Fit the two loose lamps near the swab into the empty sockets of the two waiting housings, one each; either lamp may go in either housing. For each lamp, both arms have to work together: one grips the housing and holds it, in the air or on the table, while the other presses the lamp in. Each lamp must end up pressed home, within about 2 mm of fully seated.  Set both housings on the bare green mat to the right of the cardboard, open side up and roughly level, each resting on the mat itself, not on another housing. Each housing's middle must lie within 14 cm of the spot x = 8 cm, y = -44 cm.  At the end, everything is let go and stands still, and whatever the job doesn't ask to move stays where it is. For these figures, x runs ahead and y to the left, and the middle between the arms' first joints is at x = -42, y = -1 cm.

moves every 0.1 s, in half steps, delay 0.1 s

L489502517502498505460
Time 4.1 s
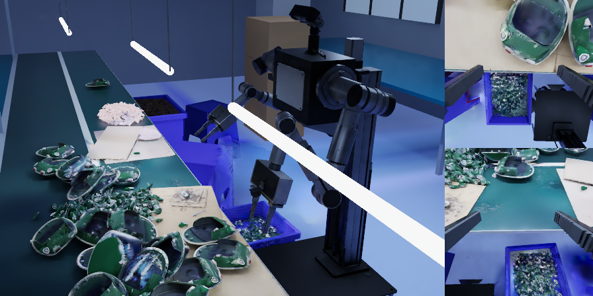C521 R474686774424560474467499594092e587666830 L528689579476597491464499593093e583672593

L487508529506496506460
L471508549510492512460
L461510567513490517465
L453512583516488521478
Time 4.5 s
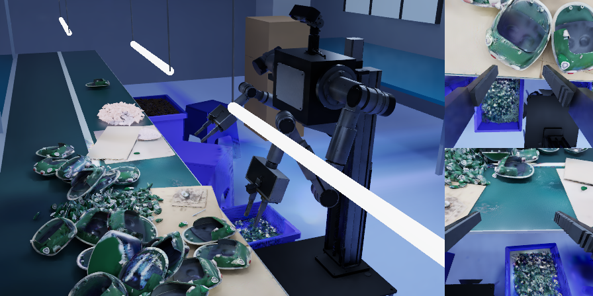C521 R474686774424560474467499594092e587666830 L521689588467594495460491591050e583674599

L448514590517488523491
L446516595517488523500
L446516595517486523500
L448516590517488523500
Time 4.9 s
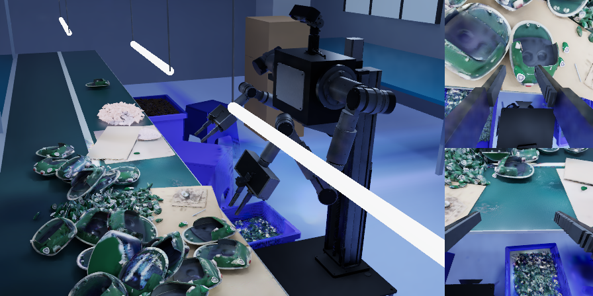C521 R474686774424560474467499594092e587666830 L508690608449586503456471585036e588678614

L446520591517488523500
L449534571513490517500
L452548551509494510500
L466548524
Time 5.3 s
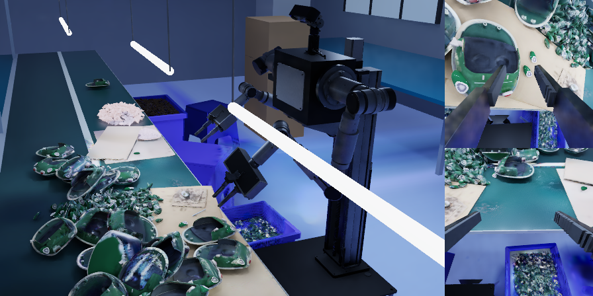C521 R474686774424560474467499594092e587666830 L494693626435575508457454578036e596681628

L477542504
L492528497
L506514496
L508510495
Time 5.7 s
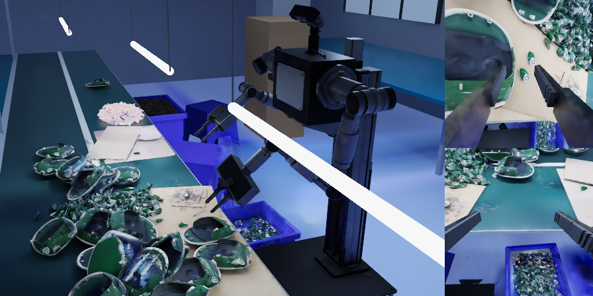C521 R474686774424560474467499594092e587666830 L490699628434575508456453577036e597682629

L508510495
L508512496
L508512496
L505506498
L503504499
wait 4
L500516500496504499500
L498534499492510497500
L489540500492508497500
L482540504496504499500
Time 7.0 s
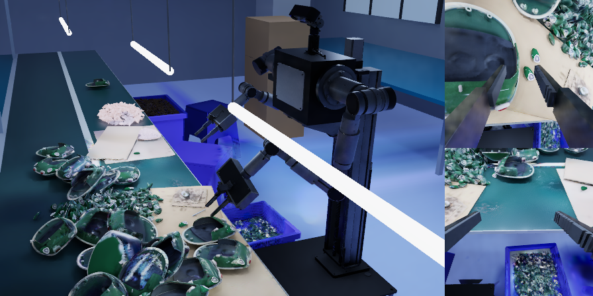C521 R474686774424560474467499594092e587666830 L490703628435576508458456579036e598682628

L477536504
L476534502
L476528502
L478526503
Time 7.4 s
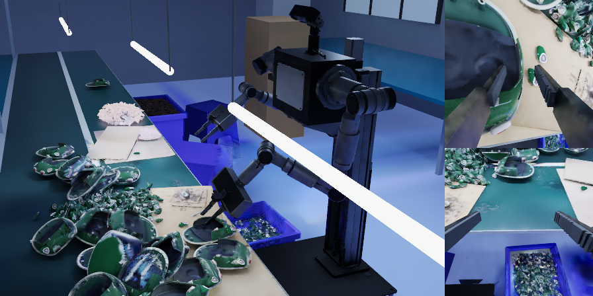C521 R474686774424560474467499594092e587666830 L485712629436577509460457581035e598682627

L489514502500500500465
L498504499500500500466
L500500500500500500476
L500500500500500500489
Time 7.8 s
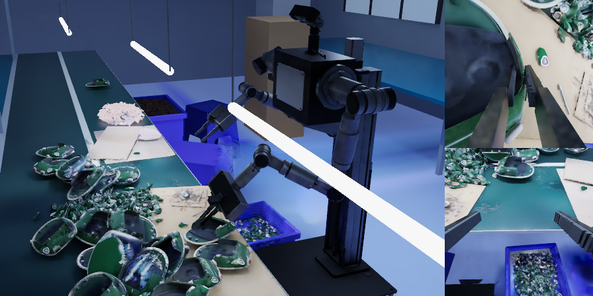C521 R474686774424560474467499594092e587666830 L482714629436577509460457581010e597682626

L500498500500500500493
L500500500500500500493
L500500500500500500493
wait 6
R500502487493500495460 L501490515
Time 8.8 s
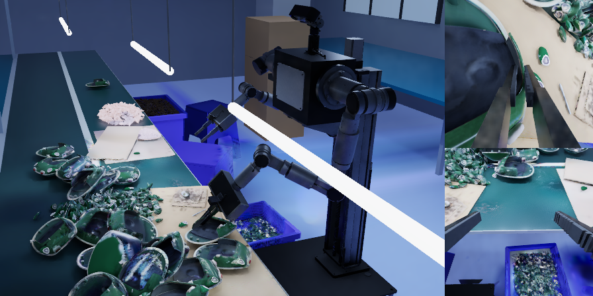C521 R474686774424560474467499594092e587667830 L483714629436577509459457581009e597682627

R501502473487500489460 L504482531
R501504456477498481460 L504458536
R500504442468498478473 L503438533
R499506432463498474487 L501436551500516500493
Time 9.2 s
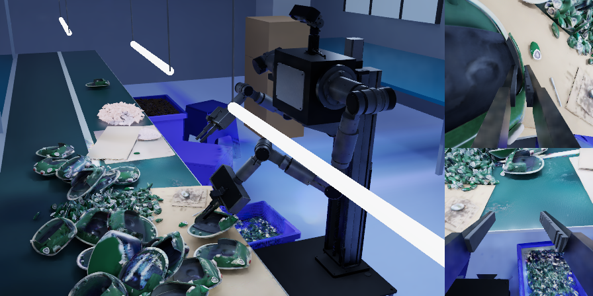C521 R474687767431564465467515593051e580671826 L484709634437577508459458581009e595681630

R501506422460496469495 L499440568502532501493
R500504419458496468500 L498462580504546501493
R499504421458496470500 L498486589504554501493
R499504421458498468500 L497490590504554501493
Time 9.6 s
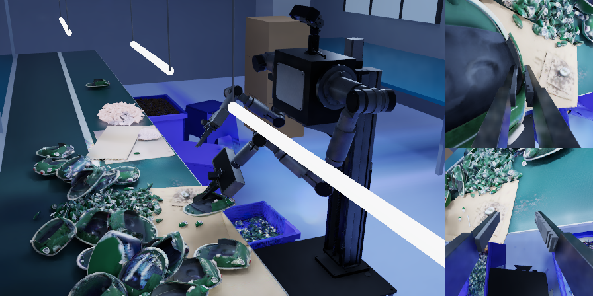C521 R474689751447564444472549583044e568678818 L484699651441576526482456588009e587678629

R502504420458498468500 L497488590504554501493
R502504418457496467500 L497488590504556501493
R503506422458496468500 L499490591504556499493
R501504422458498470500 L498490589504554499493
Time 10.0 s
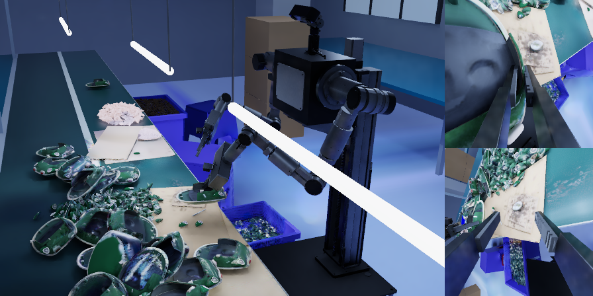C521 R475690734464555424487577562043e563681808 L484698670458576550520454587008e577674624

R500504419458498468500 L496486588504554501493
R498508418465498473500 L496486582504550501493
R495510420471498479500 L497486573504544501493
R493510438483498488500 L497488554504532501493
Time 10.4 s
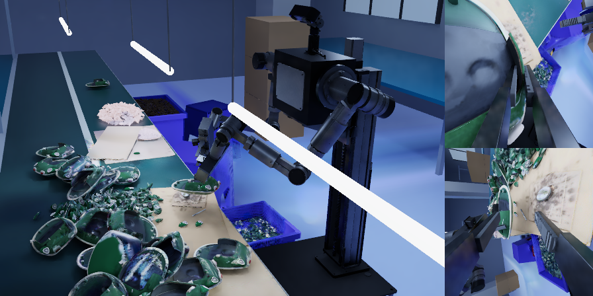C521 R475692717475538411505592538043e560683797 L484697688480575563551453572008e563664623

R492510459495500496500 L500494536502522501493
R495506479 L498496518500512500493
R499500496 L499498504
hold
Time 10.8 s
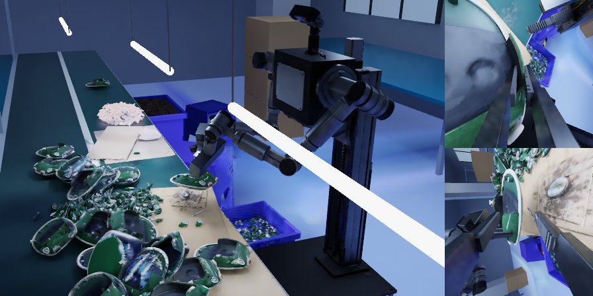C521 R474694709477534409508594533043e558683791 L484696694489574566561452563008e556658624

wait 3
R493504491497492501500
R485508482495484502500
R477510475493478502500
R472512471493474502500
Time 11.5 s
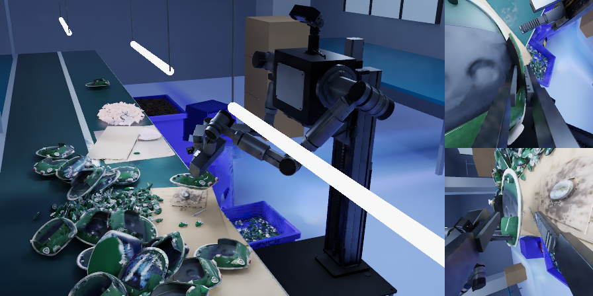C521 R472695707484532407505595531043e552683790 L484696694489574566561452563008e556658624

R470510466493474502500
R471510462493474502500
R481510459495484502500
R492510459497494501500
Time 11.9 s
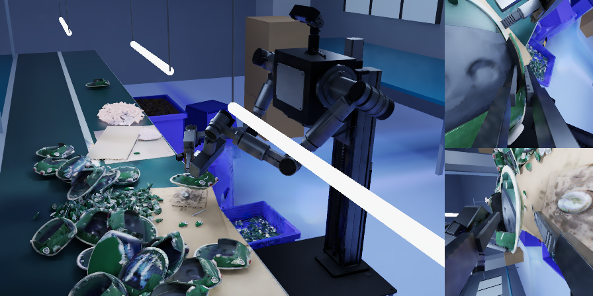C521 R466698699501527404498596527043e534681787 L484695694489574566561452563008e556658624

R499510461
R502508465
R501504479500500500460
R500502494500500500460
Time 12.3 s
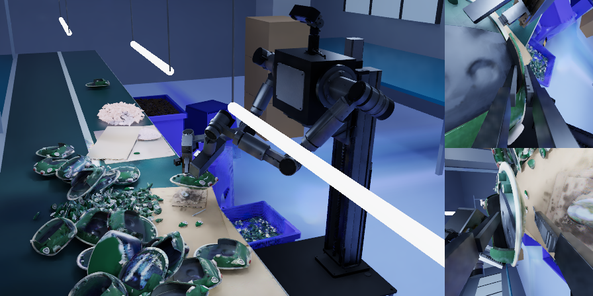C521 R466700692503526404497596526038e531679784 L484695694489574566561452563008e556658624

R500500500500500500468
R500500500500498500479
R500500500500500500479
R500500500500500500479
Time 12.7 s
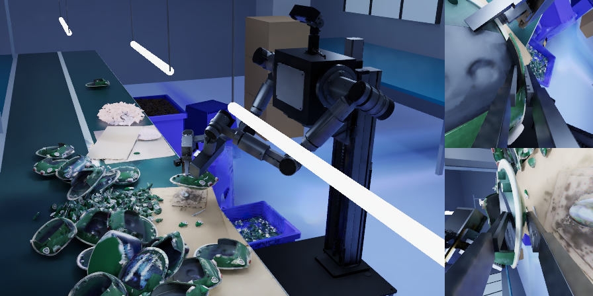C521 R466700691504527404497596526022e531679783 L484695694489574566561452563008e556658624

hold
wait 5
L500500500500500500530
L500500500500500500530
L500500500500500500522
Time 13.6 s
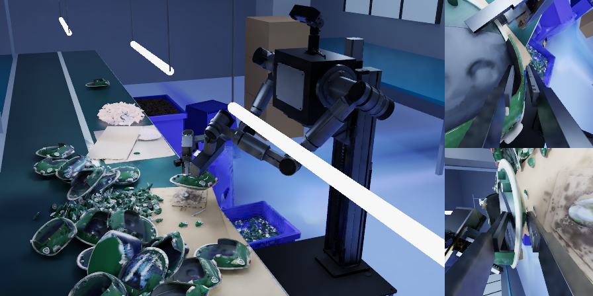C521 R466701691504527404497596527022e531679783 L484695694489574567561452563022e556658624

L500500500500500500509
hold
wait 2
L503486486
L504472472
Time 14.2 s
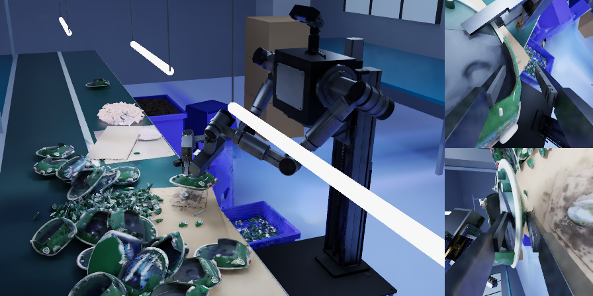C521 R466701691504527404497596527022e531679783 L484694695489573567561452563037e556658624

L501462456499490497500
L500456442495480496500
R493500514 L491472442488466491500
R487500529 L483488441484450486500
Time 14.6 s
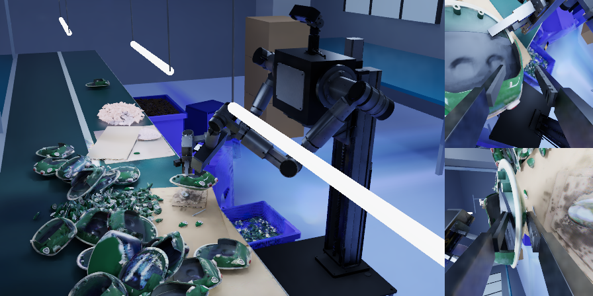C521 R466701691504527404497596527022e531679783 L484686687485574565556452567037e556658621

R488500534 L483496443482446485500
R488500532 L484498443482448485500
R493500519 L484506443482448485500
R499500504 L483516441482446485500
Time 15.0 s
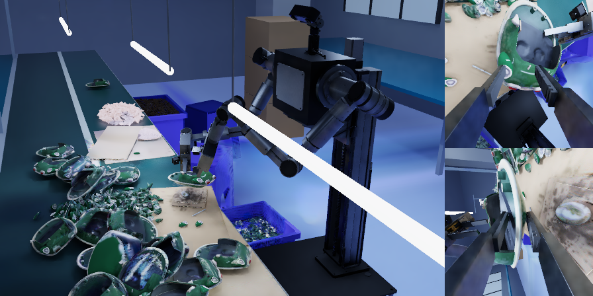C521 R463701698504527404497596527022e529679786 L479685671471585543513459590037e557658623

L483530443482446485500
L483542441482446485500
L485546441482446485500
L484546443482446485500
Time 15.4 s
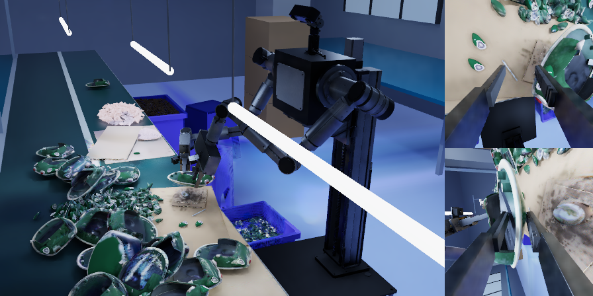C521 R463701699503527404497596527022e529679787 L476692658468593518471472591037e556657627

L484546443482448485500
L484546443481448487500
L484554450485456488500
L482562457489462490500
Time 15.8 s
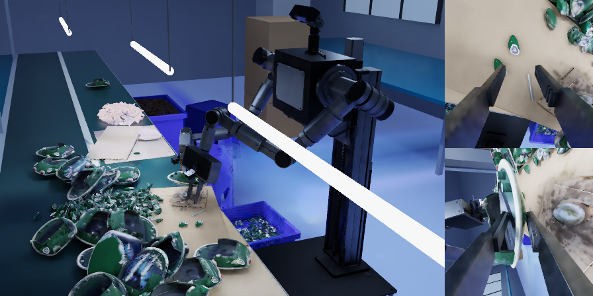C521 R463701699503527404497596527022e529679787 L474702647476597497438487578037e553654631

L486552474493478495500
L491540490
L495524496e496498488
L498506499e495496490
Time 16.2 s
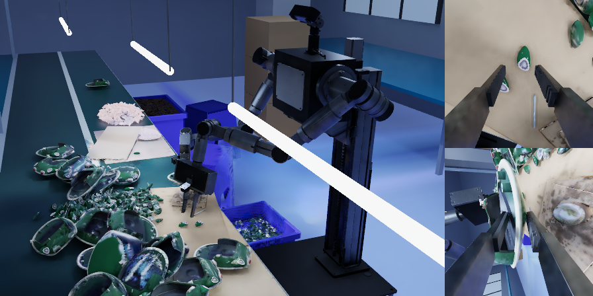C521 R463701699503527404497596527022e529679787 L470714641481597488426494566037e551650632

hold
hold
hold
L494512498500498500500
L487524495500496500500
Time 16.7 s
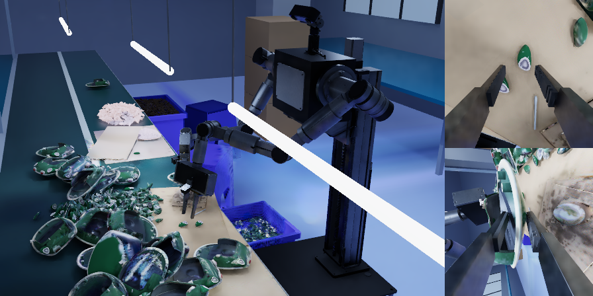C521 R463701699503527404497596527022e529679787 L470714641481598488425494566037e551650631

L484530496
L484530496500496500500
L491526497
L494520498
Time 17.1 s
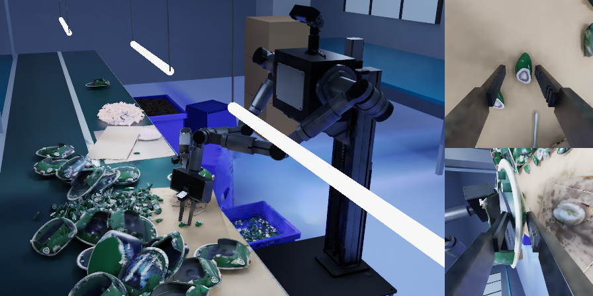C521 R463701699503527404497596527022e529679787 L467721639482597487424495564037e549647631

L498512499500500500494
L501508498500500500494
L501504498500500500488
L500502500500500500488e496496492
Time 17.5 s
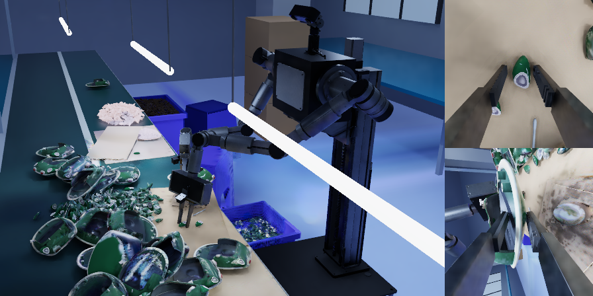C521 R463701699503527404497596527022e529679787 L466723639481597487424494564031e548646631

L500500500500500500488
L501500503500500500488
L500500500500500500489
L500500500500500500490
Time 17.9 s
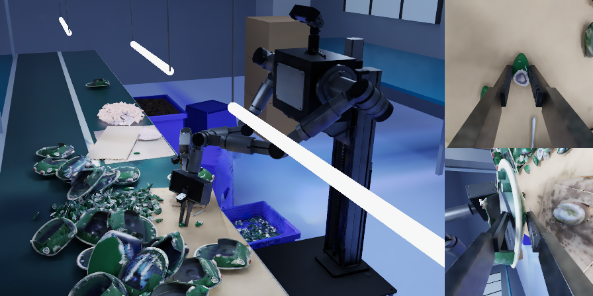C521 R463701699503527404497596527022e529679787 L466723640481597487424494564021e548646630

L500500500500500500494
L500500500500500500494
L500498500500500500494
L500496500500500500504
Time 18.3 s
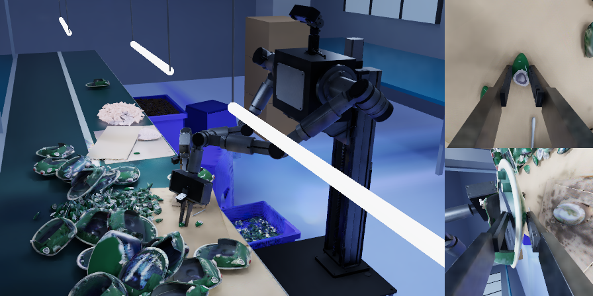C521 R463701699503527404497596527022e529679787 L466723640481597487424494564021e548646630

hold
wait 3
L500482500
L500462500
R497500497500502500490 L499442502
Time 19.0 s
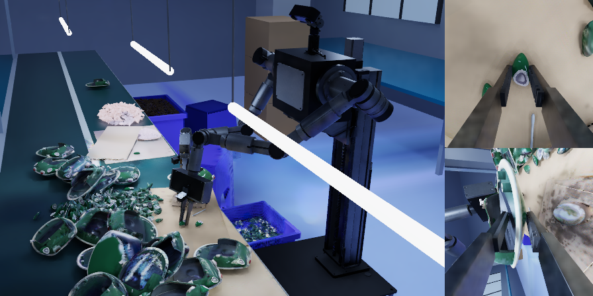C521 R463701699503527404497596527022e529679787 L466720640481597487423494564021e548646630

R495500492 L498428499
R494502487500504500490 L502424507494514500500
R494502487502506501490 L508424513489528502500
R493502485503508499490 L514446520482540502500
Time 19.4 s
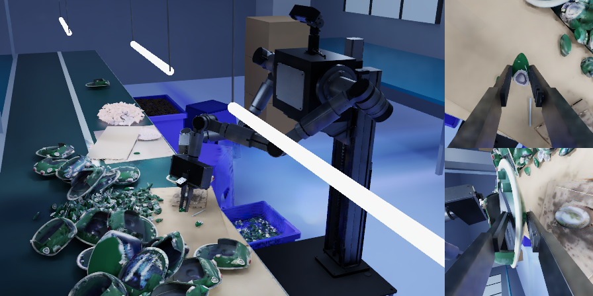C521 R462701697501527404497596527022e529679785 L467705640480597485428496569021e547645630

R492504482503508499490 L516464525478548503500
R491506478500508500490 L519478528476552502500
R489504477500508500490 L519484530475554504500e513524488
R490504475503510499490 L521488531477554504500e516526486
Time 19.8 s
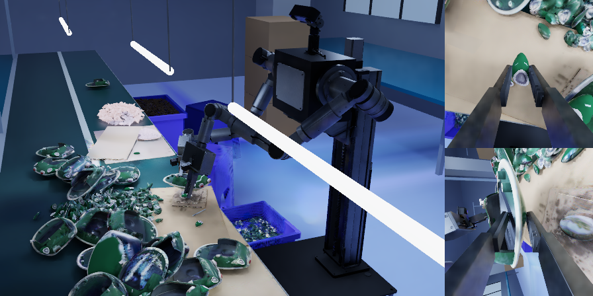C521 R460701693496528404499596528022e532679783 L470697647471593479458508590021e549648630

R487506472503512499490 L521492529475554504500
R486506467503512499490 L521490529475554504500
R484506467503512499490 L521490531475556504500
R486506467503512499490 L519490528473556503500e530534506
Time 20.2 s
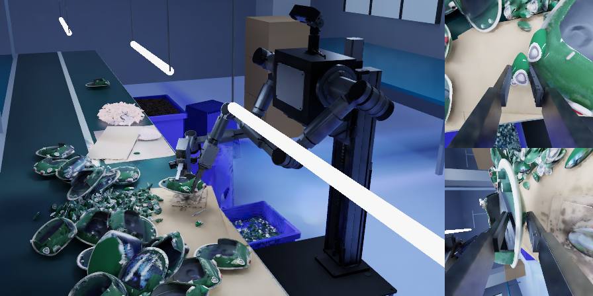C521 R457703687487530405503595530022e534679779 L474695654458588476497525597021e552653627

R486504467503514499490 L519490528473556503500e532536512
R488504470503512499490 L523492532478554503500
R489504472502510501490 L521490531476554502500
R488506474502510501490 L519490528475554504500e552546527
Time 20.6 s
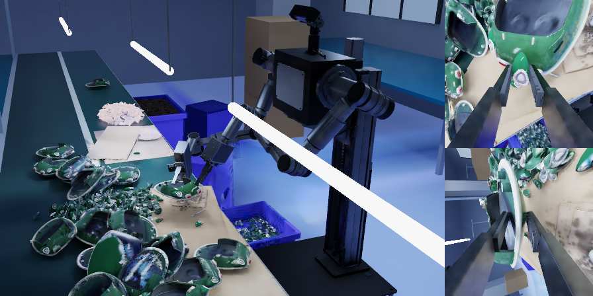C521 R454704680479532408506595531022e537679774 L479692660447582479536544582021e557659626

R490506475503510499490 L521492531477552504500e559550532
R490504479503508499490 L516496527478550503500
R492502480502506501490 L508498524478548503500
R493502485500506500490 L490510509482542504500e530522494
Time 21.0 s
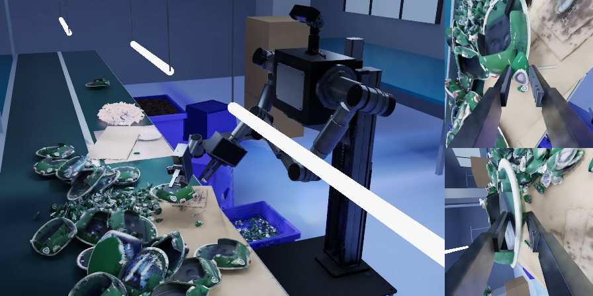C521 R452705675473534410509594533022e539678770 L482690666438578488562558553021e566667629

R494502487501506498490 L476522496487534502500
R495502490 L471524485491518501500
R495502490500502500490 L471520481e514510507
R498500495 L483512489e518510521
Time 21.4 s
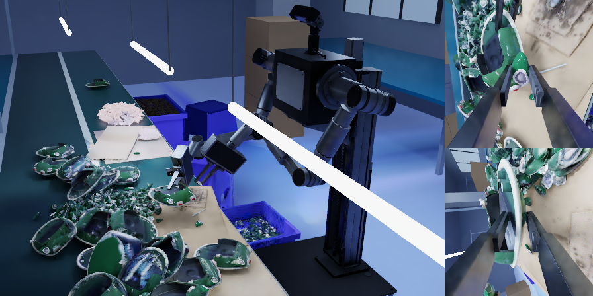C521 R451706673470534411510594533022e540678768 L477694665435575493570563534021e569670626

L498506499
L501500503
hold
hold
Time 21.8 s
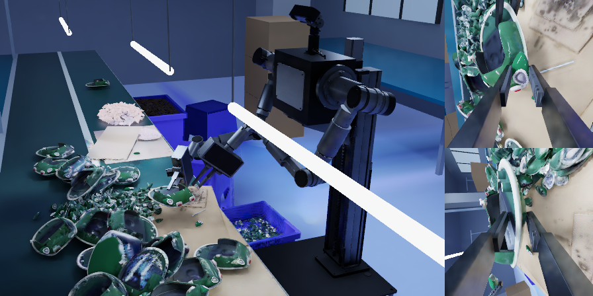C521 R451706672470534411510594533022e540677768 L476696663435576493570563534021e571671628

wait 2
L496510494503502499500
L493518491503504499500
L491518490e522512516
L489514490e523510530
L489512494
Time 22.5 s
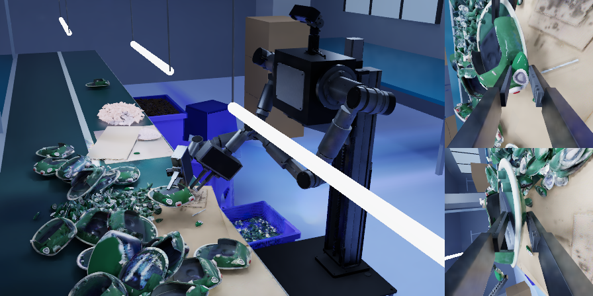C521 R450706672470534411511594533022e540677768 L474699662435576495571563533021e573672628

L489510494
L489508494
L489508494e513504524
L495504496e515504524
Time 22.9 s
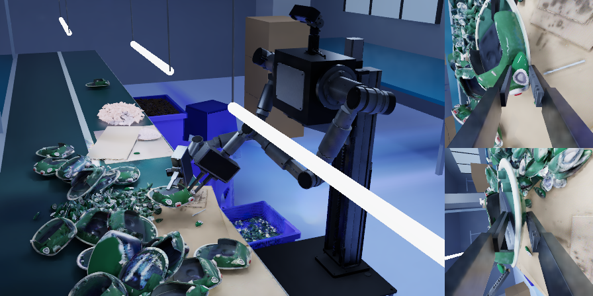C521 R450706673469534411511594533022e540678768 L472700661435576495571563533021e575673630

hold
hold
hold
L500500500503500499514
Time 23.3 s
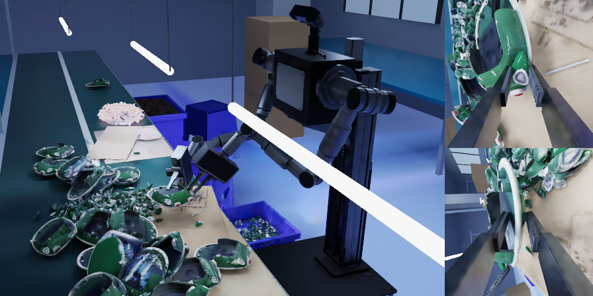C521 R450706673469534411511594533022e540678768 L472700661435576495571563533021e576673632

L500500500503500499511
hold
hold
hold
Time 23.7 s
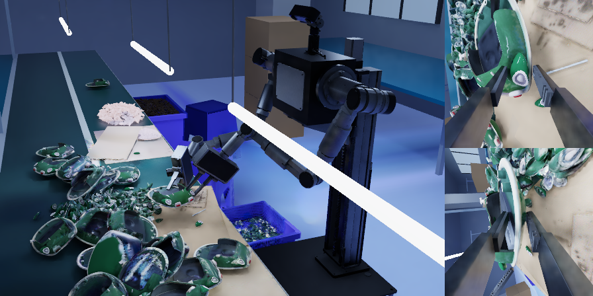C521 R450706673469534411511594533022e540678768 L472701661436576496571562534032e576673632

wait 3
L510486502
L523474502
L525470501
L525472501e518504528
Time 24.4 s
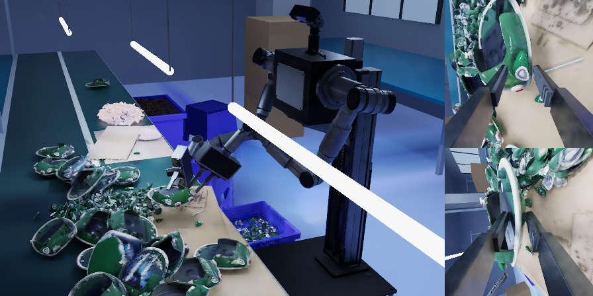C521 R450706673469534411511594533022e540678768 L474697660435576496571562534032e576673633

L515484501e516504527
L506496502
hold
hold
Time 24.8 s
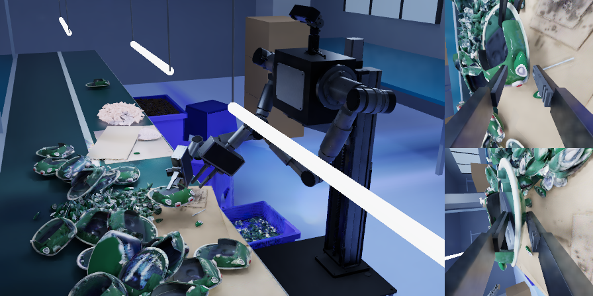C521 R450706673469534411511594533022e540678768 L477694662435576497571562534032e578673637

hold
R495500519502502501490 L506494500
R493500538502504501490 L513486500
R492500563500506500490 L521480490503498499500
R488500585500508500490 L525478484506496496500e510498525
R484500603500510500490 L525488466510490489500e504496525
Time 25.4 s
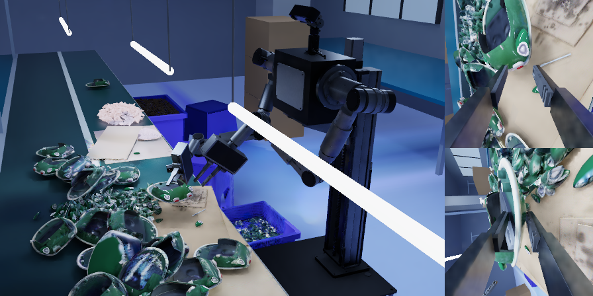C521 R449704682466534412511594532022e542679772 L480691660436577496571561535032e579673637

R483500611500510500490 L524498451516484485500
R484500615500510500490 L522502440521480482500
R485502612500510500490 L523504438522480480500
R482500613500510500490 L523502436524480481500
